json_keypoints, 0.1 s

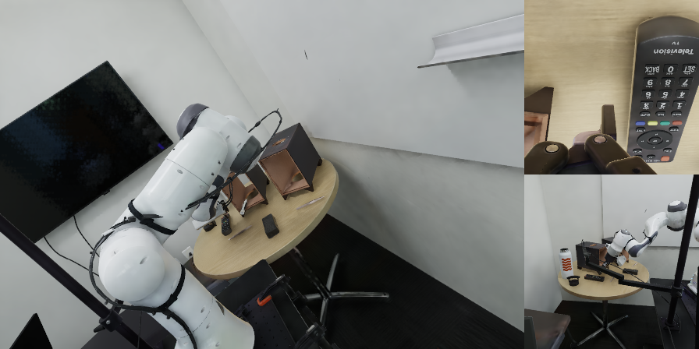R 663 -92 74, 49 -4 -87, 14 99 3, 60. Camera -583 -255 579, 94 -8 -34, -26 -80 -54
{"arm": {"points": [604.1, -86.6, 178.0, 657.3, -131.3, 72.4, 668.5, -52.4, 74.7]}}

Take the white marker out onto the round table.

{"arm": {"points": [585.1, -115.5, 200.7, 629.3, -165.4, 95.1, 649.4, -98.9, 94.9]}}
